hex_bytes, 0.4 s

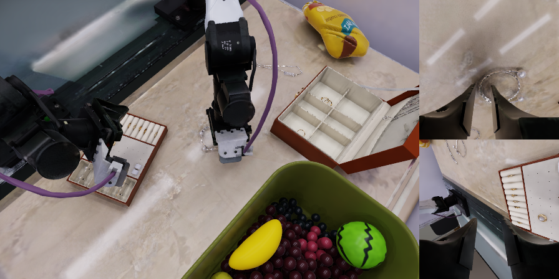R -183 497 295, 64 64 43, -46 76 -45, 39. L 39 603 312, 4 94 -33, -99 0 -14, 24. Camera 622, 0 89 45, 100 0 0

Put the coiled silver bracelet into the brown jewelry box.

8008008008008008008BC7F4800815800800800BAA
